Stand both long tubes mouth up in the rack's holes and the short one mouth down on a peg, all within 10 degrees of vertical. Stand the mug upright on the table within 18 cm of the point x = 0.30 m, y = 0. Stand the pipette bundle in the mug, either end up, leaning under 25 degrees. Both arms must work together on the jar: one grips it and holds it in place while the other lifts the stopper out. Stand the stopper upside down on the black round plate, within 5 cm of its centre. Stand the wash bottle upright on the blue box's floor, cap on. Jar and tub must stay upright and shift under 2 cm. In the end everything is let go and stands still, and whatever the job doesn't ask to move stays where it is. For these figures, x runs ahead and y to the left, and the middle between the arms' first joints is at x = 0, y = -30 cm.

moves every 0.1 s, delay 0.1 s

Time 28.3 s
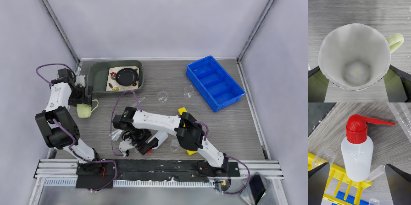C559 R487719321517596480432527568086 L395713373500593536600500500076

L500488533539502500490
L501487534540502501490
L501485534541501501490
L501483534542501500490
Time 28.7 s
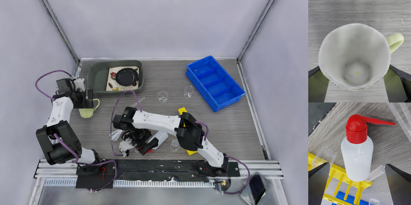C559 R487719321517596480432527568086 L397714373501581558600500498076

L500480534543500500490
L500476532543500500490
L501472530544500501490
L502469526544501501490
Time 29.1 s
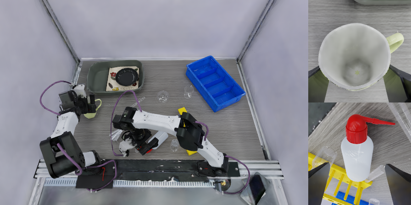C559 R487719321517596480432527568086 L399717374500564577600500500076

L502467522544501502490
L502474519537502502490
L501481517530502502490
L500484515523502502490
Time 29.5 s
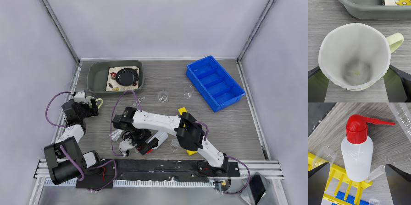C559 R487719321517596480432527568086 L401718375499543590600499501076

L499488514518502501490
L499492511514502501490
L500496509511502500490
L500496507510502500490
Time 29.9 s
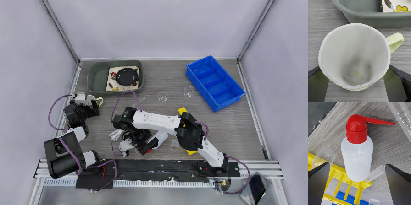C559 R487719321517596480432527568086 L401718377499534594600500501076

L500499505508501499490
L501501503507501499490
L501503502506501499490
L501505501505501499490
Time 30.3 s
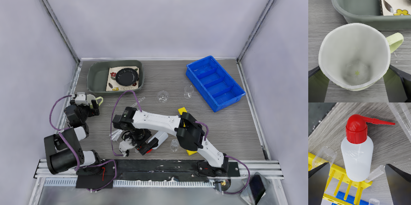C559 R487719321517596480432527568086 L401718378499531595600501501076

L501508500504501498490
L502507499503501498490
L502507498502501498490
L502507497501501497490
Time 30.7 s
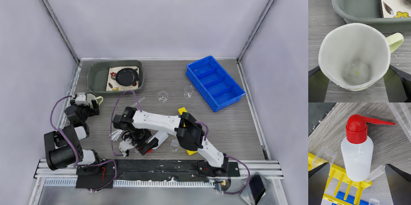C559 R487719321517596480432527568086 L401718379499529596600502500076

L502507497501501497490
L502507497501501497490
L502507497501501497490
L502507497
L503506497
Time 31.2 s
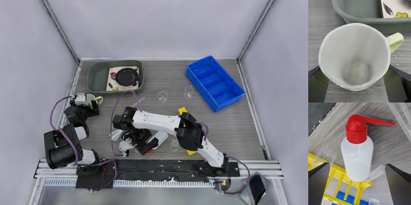C559 R487719321517596480432527568086 L400718379500527596600501500076

L503506497
L503506498
L503506498
L503506498
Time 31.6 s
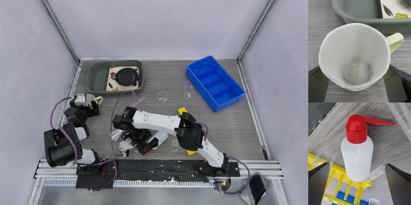C559 R487719321517596480432527568086 L400718379500525597600500500076

L502506498
L502506498
L502505498
L502505498
L502505498
L502505498
L502505498
L502505498498500499514
L502505498498500499511
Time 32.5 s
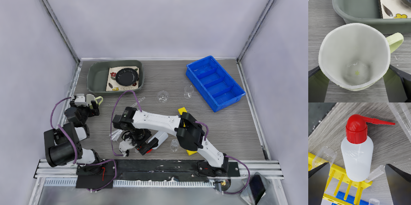C559 R487719321517596480432527568086 L400719379500525597600500500076

L502505498498500499510
L498493503503500502500
L493478510509499505500
L493475512510499506500
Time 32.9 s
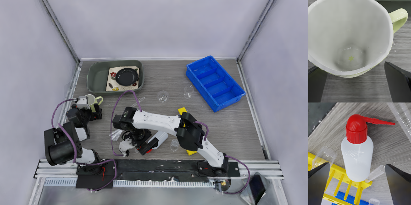C559 R487719321517596480432527568086 L403726375502536593600494500086

L493476512510499506500
R502502501503499497500 L494479502508500505500
R504505503506499495500 L496484492506501505500
R508511504512497490500 L499487476504502503500
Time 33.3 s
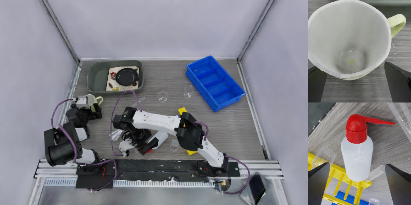C559 R487719321518597481432526568086 L402723376502532595600496499086

R511518504516495485500 L502497461499502501500
R513525502518494482500 L502497456498502500500
R515532503518494480500 L502493459498503501500
R516533504514496483500 L505493462496503499500
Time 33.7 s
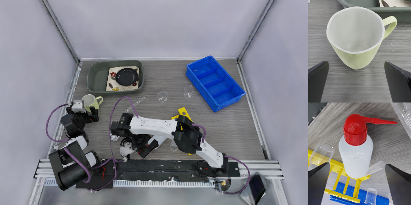C559 R488722321527596494430524567086 L400715368499524597600500501086

R514531505511497488500 L508499463493504497500
R510525505508499493500 L511500467491504496500
R506520504506500496500 L510495471491504496500
R502515503504500498500 L508496482493504496500
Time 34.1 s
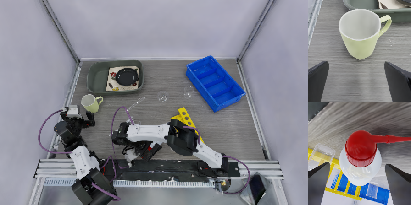C559 R493729321539592502431527567086 L399708358498521598600503501086

R501512502503500498500 L506499487494502496500
R501511501502500498500 L505506491494501495500
R501510501502500497500 L503507493494500496500
R502510501502500497500 L500501496497500498500
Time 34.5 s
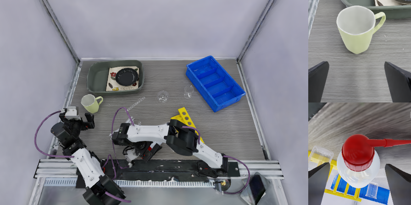C559 R493730321538592503431526567086 L401706354500525597600500500086

R502509501502500497460 L499498498
R502508500502500498460 L498496499
R501505500502500499460 L499496499
R501503500501500499460 L499495500
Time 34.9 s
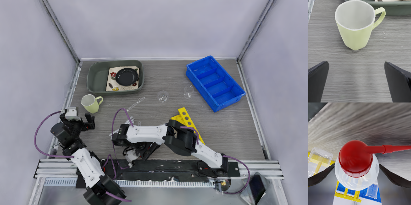C559 R493732322540592505431526568057 L401707354500527596600498500086

R501503500500500500460 L499496500
R501503500499500500460 L499498500
R501503500
R500503500
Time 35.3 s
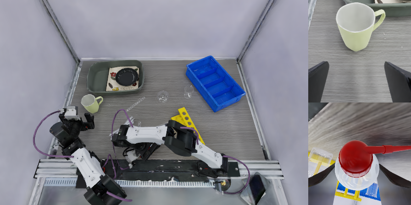C559 R493732322540591506431526568056 L401706354500526596600499500086

R500503500
R500503500
R500503500
R500503499
R502497498
R504492498499500499490
R505486497
R506481497
R507477497
R507475497
R508472497
R507471497
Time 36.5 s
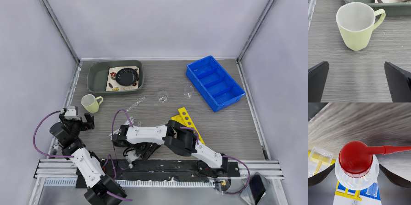C559 R494732322541591506431527568056 L401706353500526596600499500086

R506469497
R505467497
R504465497
R503466497500500503490
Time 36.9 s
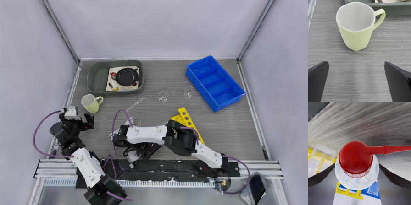C559 R495731321543590506432529568056 L401706353500526596600499500086

R501467498500500504490
R500468498500500505490
R500470498500500504490
R501471498500500503490
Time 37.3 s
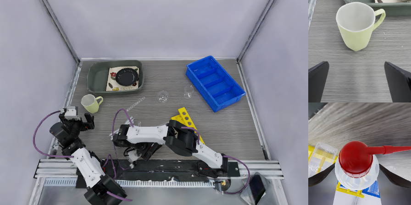C559 R496730321543590506432528568056 L401706353500526596600499500086

R501472498500500503490
R500474498500500503490
R499480498
R499490499
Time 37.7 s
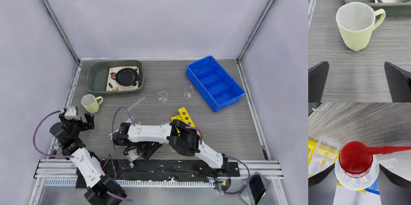C559 R496724321541591506431526568056 L401706353500526596600499500086

hold
R501504499
R499505499
R499505500
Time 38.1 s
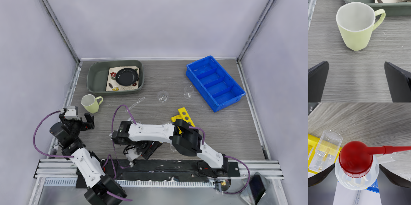C559 R496721321540591506431526568056 L401706353500526596600499500086

R499505500
R500505500
R500505500
R500505501
R500505500
R500505500
R499499504499502503490
R498492507499503506490
R498477517499507513490
R499462526499510520490
R503448537499513526490
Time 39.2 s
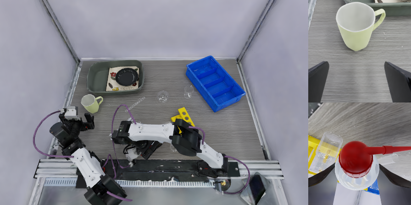C559 R496721321538592503433526569056 L401706353500526596600499500086

R506438542499514529490
R512440544499513529490
R515446545498512528490
R516456542498511525490
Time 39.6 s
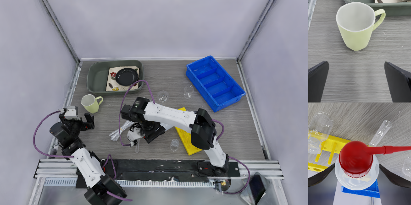C559 R500706334516599498442511581056 L401706353500526596600499500086

R515462540498509523490
R513465537499508522490
R504473524500504517490
R507473524501504517490
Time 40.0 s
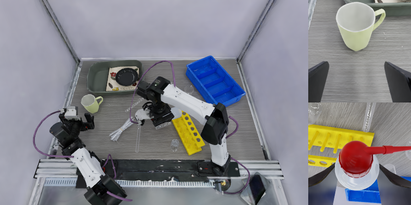C559 R508698347500600494453505588056 L401706353500526596600499500086

R511472526502505518490
R517469531501507520490
R514471528503506517490
R515471528504506518490
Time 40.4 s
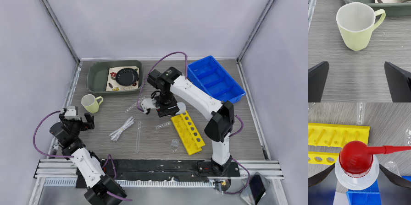C559 R513694354489599491461503592056 L401706353500526596600499500086

R515474525504505518490
R518473528503507520490
R524472535504510521490
R524472537506510522490
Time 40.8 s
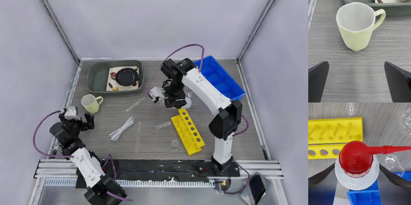C559 R521691362477597492471501596056 L401706353500526596600499500086

R519473533506508521490
R519473532507508522490
R519472534509509523490
R517474531509508521490
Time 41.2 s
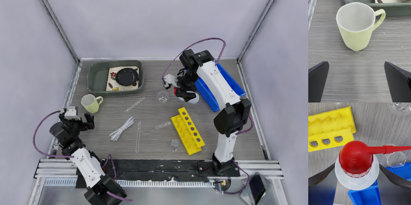C559 R531688371464593494485500599056 L401706353500526596600499500086

R519475534510508521490
R519474535511509522490
R515476533511508521490
R519478535511509521490
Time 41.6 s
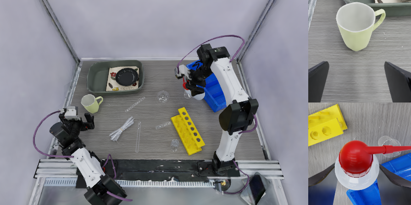C559 R541686378450587501499498600057 L401706353500526596600499500086

R519480537511509521490
R516481535511507520490
R521484538510508520490
R522485539510508521490
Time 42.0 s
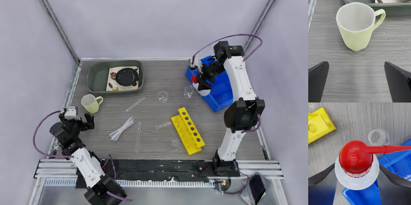C559 R549684385439579511513496599057 L401706353500526596600499500086

R519485535510507519490
R523486535511508520490
R525485535511509520490
R523485534511508519490
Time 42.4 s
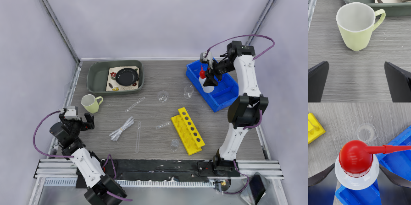C559 R558684392430569519525498597057 L401706353500526596600499500086

R529486535511509519490
R531486534511509520490
R529485531511509520490
R533486530511509519490
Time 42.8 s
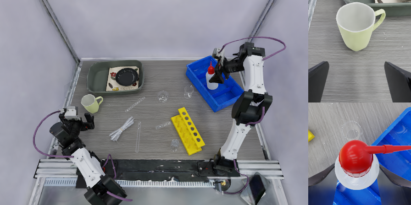C559 R568685400424558529536500593057 L401706353500526596600499500086

R533486528511509519490
R531485526511508517490
R523485521511506514490
R518487518511504512490
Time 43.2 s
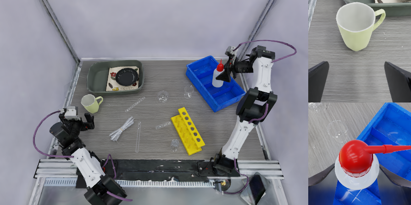C559 R579687405421547539546504589057 L401706353500526596600499500086

R514488515511503510490
R513491514510503509490
R514494512509503507490
R513496511508502507490
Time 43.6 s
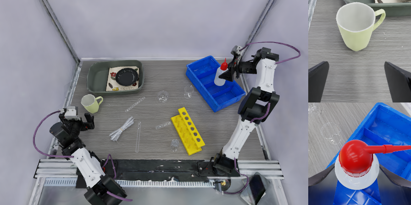C559 R583687408420541543549503587057 L401706353500526596600499500086

R510498509507502507490
R507501507506501506490
R505500505506501505490
R503500504506500505490
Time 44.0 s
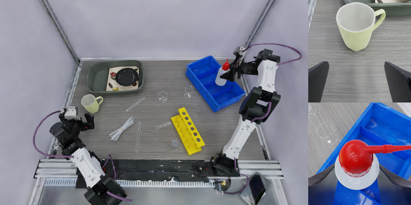C559 R586689409420539545550504586057 L401706353500526596600499500086

R503498504506500505490
R503494505506500504490
R504492505507500504490
R504493505507501504490
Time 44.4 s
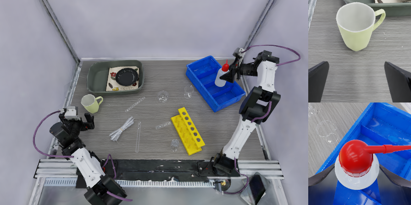C559 R586691409419539545550505586057 L401706353500526596600499500086

R504493505507501504490
R504492505506500504490
R503489504506500503490
R501489503505500502490
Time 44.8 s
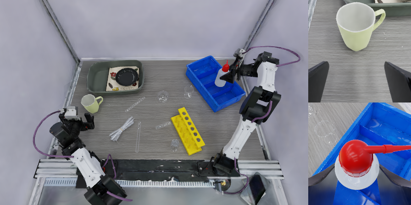C559 R586691409419536546551505586057 L401706353500526596600499500086

R500492503504500501490
R499494502503500500490
R499496500
R499497499
